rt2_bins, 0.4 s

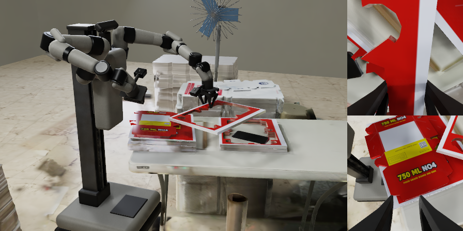R 304 -295 244, -4 73 -69, 99 -4 -10, 31. L 514 65 136, 5 2 -100, -89 46 -3, 41. Camera 947 -1660 726, -32 88 -34, 94 34 0

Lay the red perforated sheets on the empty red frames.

0 135 133 126 108 91 170 168 155 144 118 124 131 185 255
